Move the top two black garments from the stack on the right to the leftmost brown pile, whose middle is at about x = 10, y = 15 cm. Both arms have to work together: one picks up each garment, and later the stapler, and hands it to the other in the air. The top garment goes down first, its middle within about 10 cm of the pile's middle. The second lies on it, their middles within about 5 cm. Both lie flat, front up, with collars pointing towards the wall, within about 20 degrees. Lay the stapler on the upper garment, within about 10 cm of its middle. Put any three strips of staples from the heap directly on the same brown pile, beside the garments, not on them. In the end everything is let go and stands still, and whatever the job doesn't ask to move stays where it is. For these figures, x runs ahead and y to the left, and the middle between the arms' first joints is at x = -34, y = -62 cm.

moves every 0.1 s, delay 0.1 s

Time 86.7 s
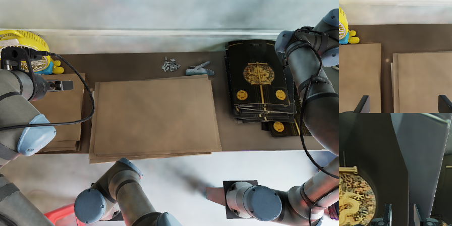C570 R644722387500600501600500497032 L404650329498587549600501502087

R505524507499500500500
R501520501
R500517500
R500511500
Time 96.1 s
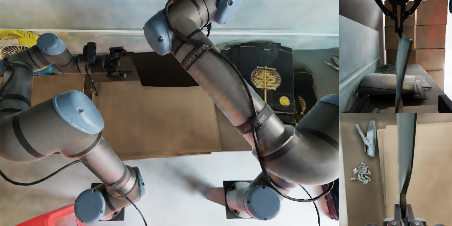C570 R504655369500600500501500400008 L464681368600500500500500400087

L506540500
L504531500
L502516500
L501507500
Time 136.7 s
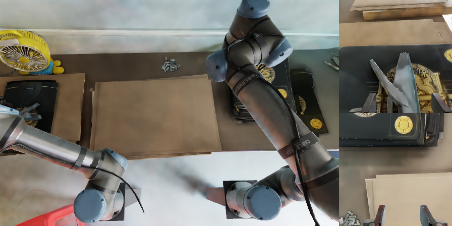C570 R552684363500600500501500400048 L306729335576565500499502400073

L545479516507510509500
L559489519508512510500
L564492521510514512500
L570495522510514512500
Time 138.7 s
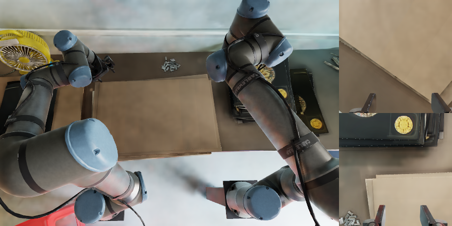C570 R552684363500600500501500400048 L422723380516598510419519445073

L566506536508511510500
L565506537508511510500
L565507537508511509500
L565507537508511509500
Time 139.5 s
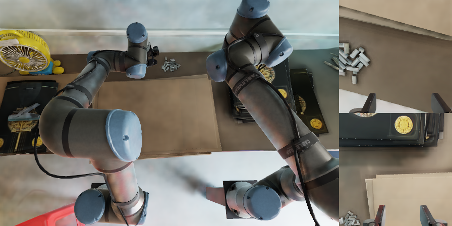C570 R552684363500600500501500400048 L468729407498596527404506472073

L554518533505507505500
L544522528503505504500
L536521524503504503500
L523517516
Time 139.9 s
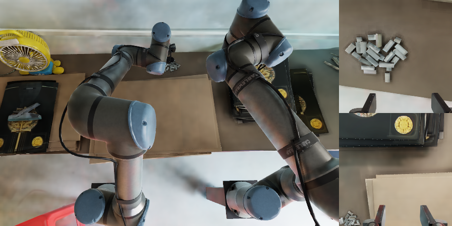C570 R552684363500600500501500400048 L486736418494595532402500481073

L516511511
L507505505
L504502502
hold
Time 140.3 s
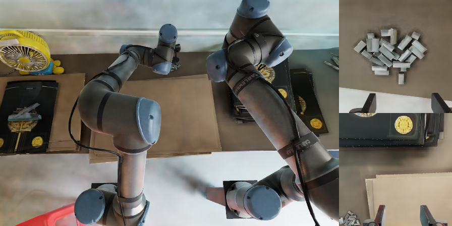C570 R552684363500600500501500400048 L491740422494594533402500482073

hold
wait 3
L500504503500500500460
L499509506500500500460
L498518509500500500460
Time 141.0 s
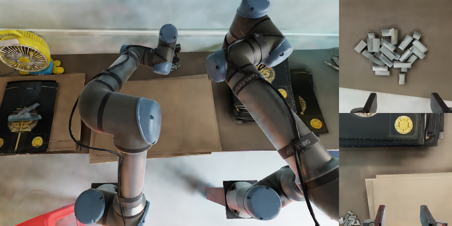C570 R552684363500600500501500400048 L492740422494594533402500482063

L497523511500501500465
L498524510500501500481
L499521508500500500488
L499516504
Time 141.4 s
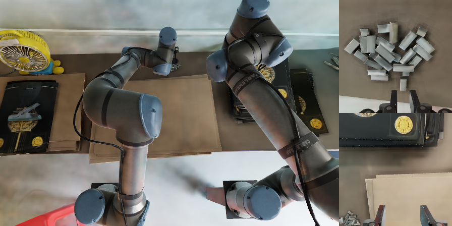C570 R552684363500600500501500400048 L491748425494594534402500483019

L499512502
L499507501
L498506500
L498503500
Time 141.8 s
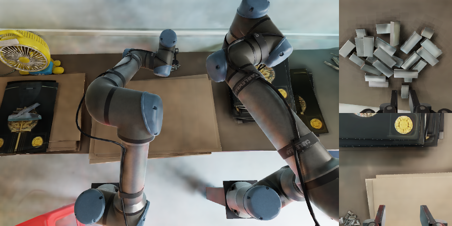C570 R552684363500600500501500400048 L491752426494594534402500482018

L499502500
hold
hold
hold
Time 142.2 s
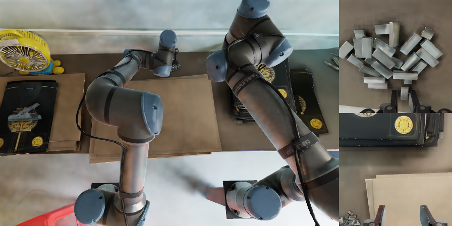C570 R552684363500600500501500400048 L491752426494594534402500482018

hold
L499500499500500500481
L499500500500500500481
L499500500500500500483
L500500500500500500492
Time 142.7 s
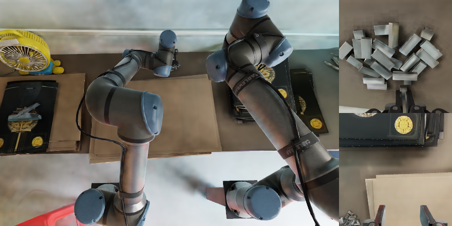C570 R552684363500600500501500400048 L491753426494594534402500482008

L500500500500500500492
L500500500500500500492
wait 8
L500497500
L500494500
L498485499
L496476499
L487468495
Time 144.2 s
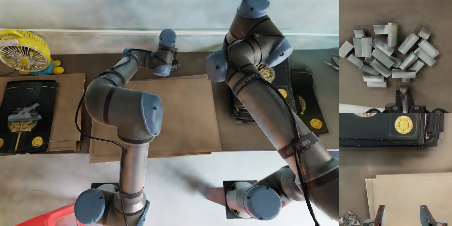C570 R552684363500600500501500400048 L490750426494594533402500482008

L479467490
L463471484
L452477481
L439486479500501500492
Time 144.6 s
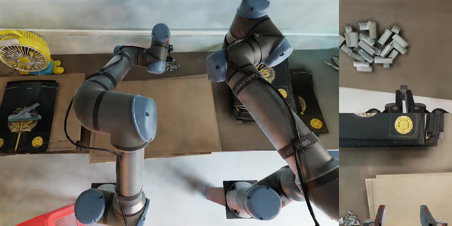C570 R552684363500600500501500400048 L481740422494594533402500482008

L435491478
L431495477
L431495477
L430495477
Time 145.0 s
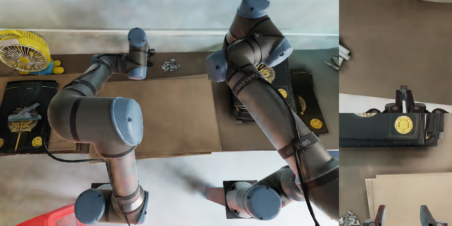C570 R552684363500600500501500400048 L457737413494594533402500483008

L431495477
L430496477500501500492
L430496478
L430496477
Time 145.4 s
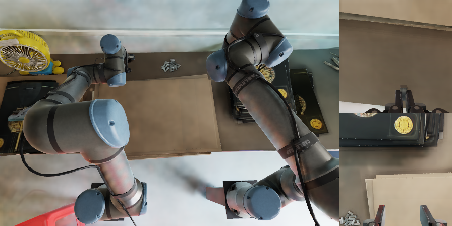C570 R552684363500600500501500400048 L432736405494594533401500483008

L431496477
L431496477
L430496477501501500492
L430496477
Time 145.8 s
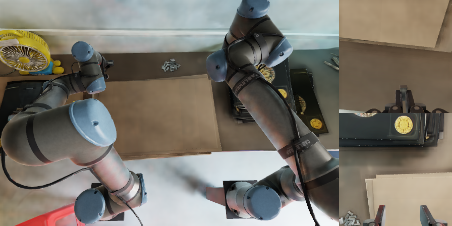C570 R552684363500600500501500400048 L407735396494594533401500484008

L431497477
L435500479
L439504480
L448512483
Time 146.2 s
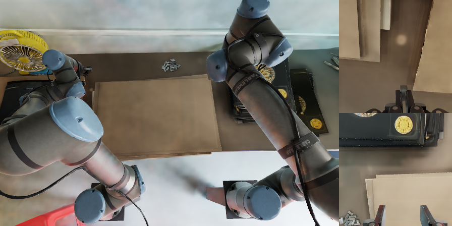C570 R552684363500600500501500400048 L382734388494594534401500484008

L456518485
L469525490
L477527493
L488523496
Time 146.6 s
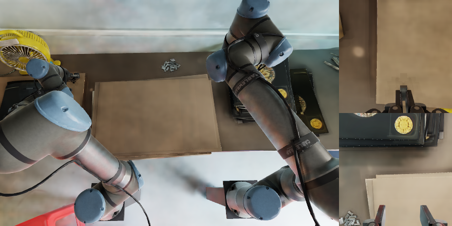C570 R552684363500600500501500400048 L367740383494594534401500484008

L493518497
L498510499
L499507500
L500502500
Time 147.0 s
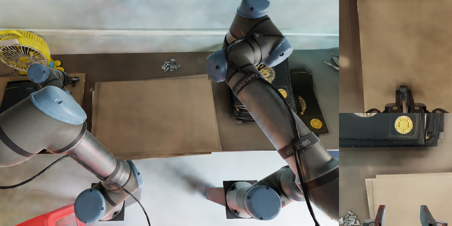C570 R552684363500600500501500400048 L365746382494594534401500484008

hold
hold
hold
L501500500500501500526
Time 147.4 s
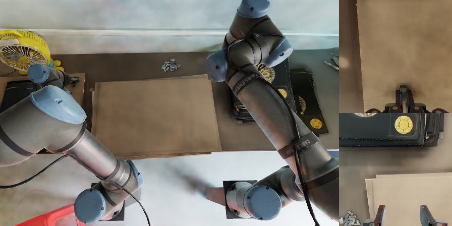C570 R552684363500600500501500400048 L364747382494594534401500484008

L501500500500501500526
L502495500500501500526
L504491500500500500514
L511479503
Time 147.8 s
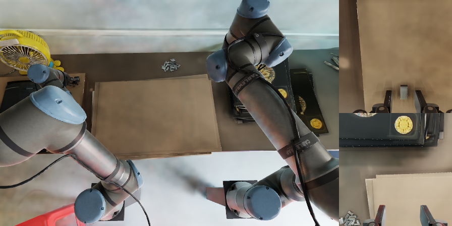C570 R552684363500600500501500400048 L365746382495594534401500485033

L518471506
L531467510
L540471512
L554480515
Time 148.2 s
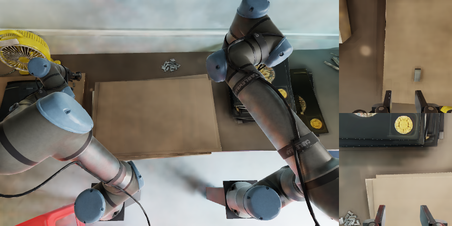C570 R552684363500600500501500400048 L373737384495594534401500485034

L561487517
L569495519
L571497521
L573499521
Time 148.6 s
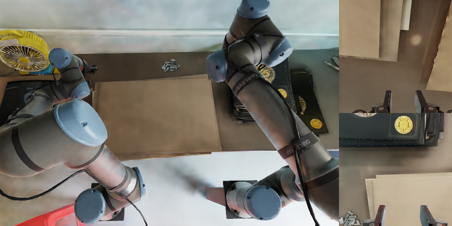C570 R552684363500600500501500400048 L395733390495594534401500485034

L573500521
L573501521
L573501521
L573501520
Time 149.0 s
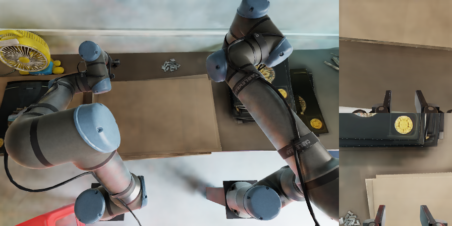C570 R552684363500600500501500400048 L421733398495594534401500485034

L573501520
L574501520
L574501521
L573502520
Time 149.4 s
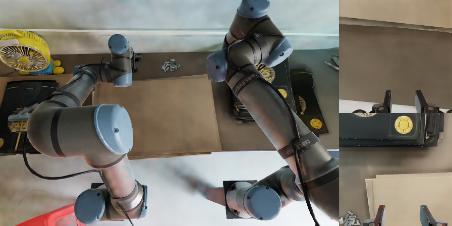C570 R552684363500600500501500400048 L448733406495594534401500485034

L572502520
L570505519
L569507520
L563513519
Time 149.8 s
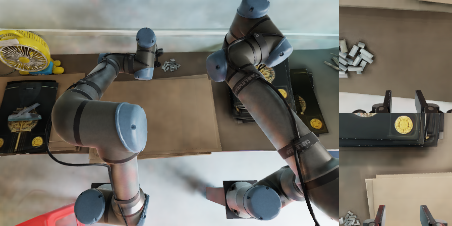C570 R552684363500600500501500400048 L473734413495594534401500485034

L560517519
L549520516
L542520515
L527516510
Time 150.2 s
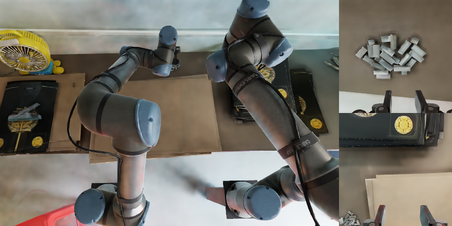C570 R552684363500600500501500400048 L493740420495594534401500485034

L519512507
L508506502
L504502501
hold
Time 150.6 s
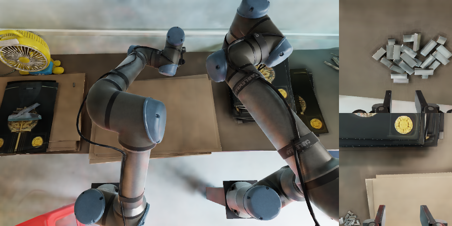C570 R552684363500600500501500400048 L500744423495594534401500485034

hold
L501503502500501500500
L501507504
L501513506
L500516507500501499500
L500516506
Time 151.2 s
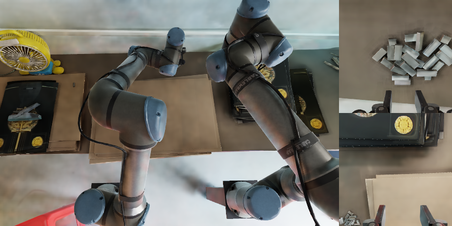C570 R552684363500600500501500400048 L500747424495594534401500486034

L500513504
L500509502
L500507501
L499505500
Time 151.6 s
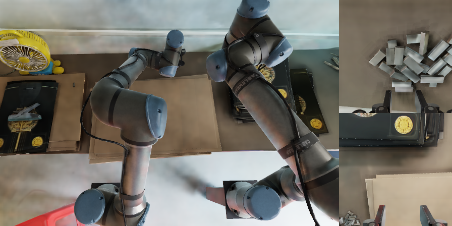C570 R552684363500600500501500400048 L500751425496594534401500487034

L499504500
L499503500
hold
hold
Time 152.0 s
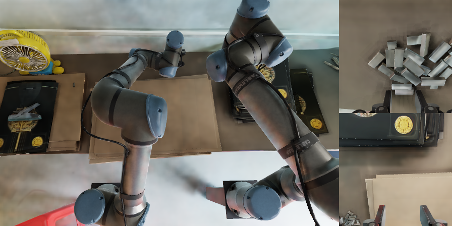C570 R552684363500600500501500400048 L500752425496594534401500487034

hold
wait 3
L500500500500500500466
L500500500500500500466
L500500500500500500468
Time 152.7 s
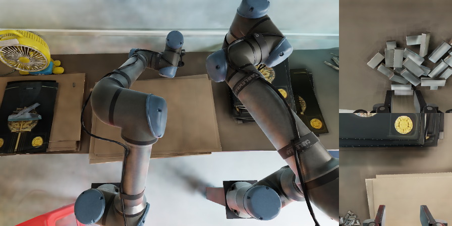C570 R552684363500600500501500400048 L500752425496594534401500487027

L500500500500500500477
L500500500500500500477
L500500500500500500477
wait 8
L500497500
L500495500
L498485499
L497476499
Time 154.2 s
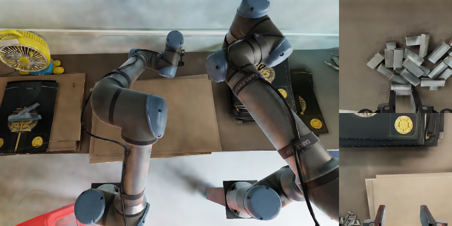C570 R552684363500600500501500400048 L500752425496594533401500487023

L488467494
L480466490
L463470483
L454476480
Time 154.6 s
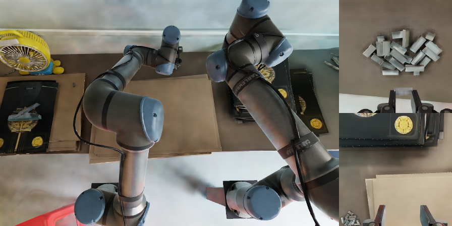C570 R552684363500600500501500400048 L495742422496594534401500487023

L441486477
L437490477
L433494475
L433494475
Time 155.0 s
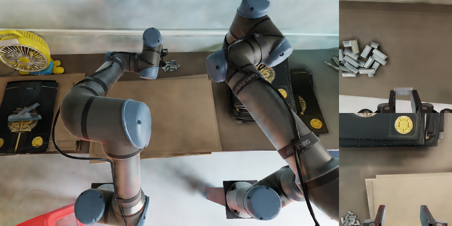C570 R552684363500600500501500400048 L474737414496594533401500487023

L432495475
L432495475
L432495475
L432495475
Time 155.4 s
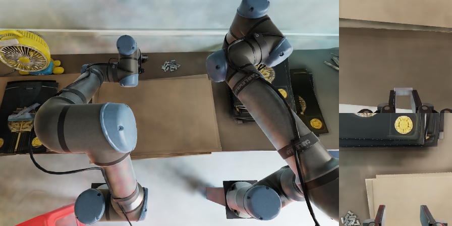C570 R552684363500600500501500400048 L449736404496594533401500487023

L431496475
L432496475500499501490
L432495475
L432495475
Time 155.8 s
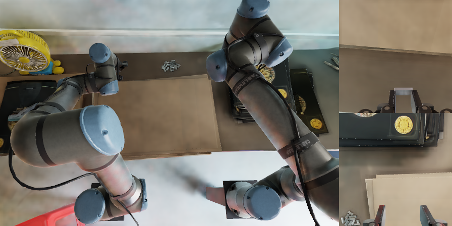C570 R552684363500600500501500400048 L424735395495594533401500486023

L431495475
L432496475
L433496475
L433498475
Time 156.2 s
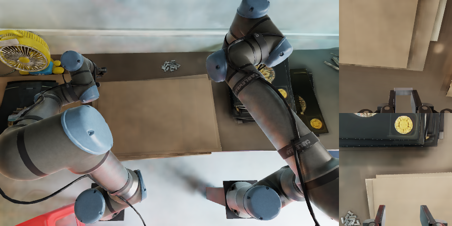C570 R552684363500600500501500400048 L400734386495594533401500486023

L437501477
L440504478
L451512481
L457518484
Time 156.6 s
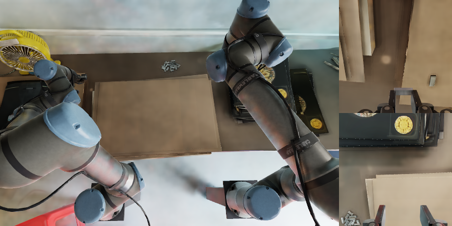C570 R552684363500600500501500400048 L377735377495594534401500486023

L471524490
L478526493
L489522496
L493518497
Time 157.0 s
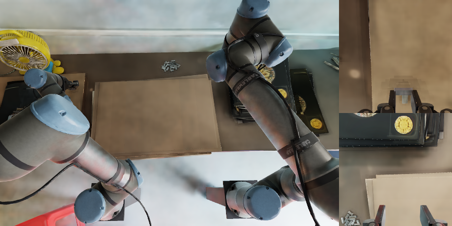C570 R552684363500600500501500400048 L366743373495594534401500486023

L498509499
L499506499
hold
hold
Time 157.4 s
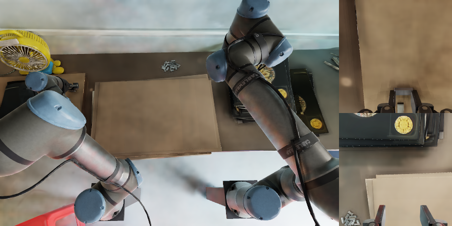C570 R552684363500600500501500400048 L365746373495594534401500486023

hold
hold
L501500500500499499514
L500499500500499500512
L502495500500499500512
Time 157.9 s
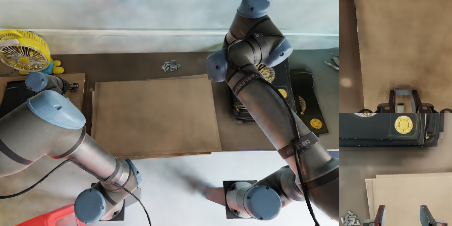C570 R552684363500600500501500400048 L365747373495594533401500485026

L503490501500500500505
L510480503
L515472506
L528468510
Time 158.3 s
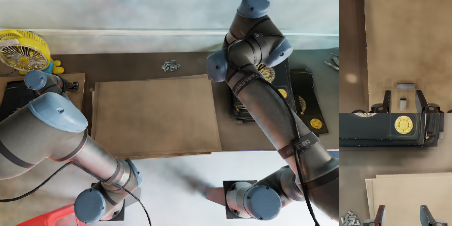C570 R552684363500600500501500400048 L367743373495594533401500485035

L536470512
L549479516
L554486519
L563495521
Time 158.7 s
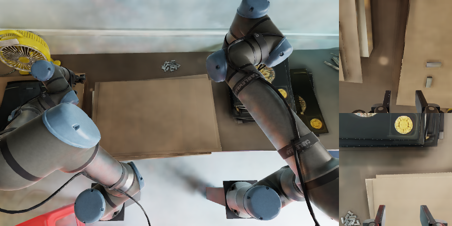C570 R552684363500600500501500400048 L381734378495594533401500485035

L565497522
L568500523
L567500523
L567500523
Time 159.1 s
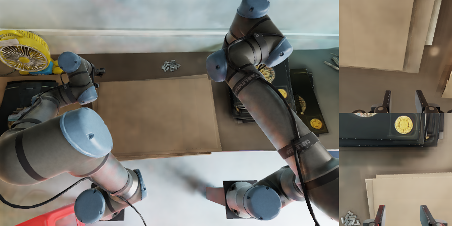C570 R552684363500600500501500400048 L404733386495594533401500485035

L567500523
L568501523
L568501522500501500500
L568501522
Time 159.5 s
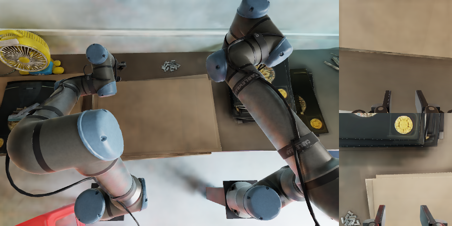C570 R552684363500600500501500400048 L429733395495594534401500485035

L568501522
L568501522
L568501522
L567502522
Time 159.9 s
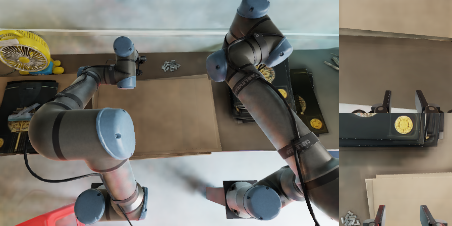C570 R552684363500600500501500400048 L453733403495594534401500486035

L567503522
L565505521
L563507521
L558513520
